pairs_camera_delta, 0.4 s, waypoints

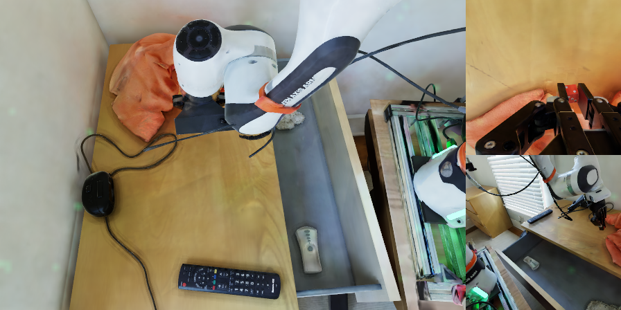R -84 -119 784, -9 16 98, -99 8 -11, 15. Camera 695, 0 -45 -89

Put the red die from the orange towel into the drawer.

position x=+195 y=+6 z=-15 rotation rx=-12.9 ry=+4.6 rz=+0.5 grip=-15
